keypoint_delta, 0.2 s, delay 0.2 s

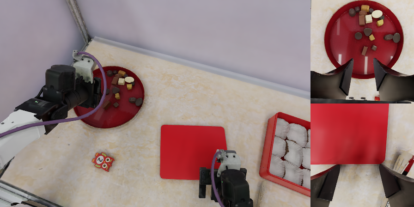R 206 731 76, 3 78 62, 100 -2 -3, 89. L -217 608 354, 23 64 73, 96 0 -30, 45. Camera 750, 0 89 46, 100 0 0

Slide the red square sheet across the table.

R544500567451493465442498533 L500502501500502497500502498
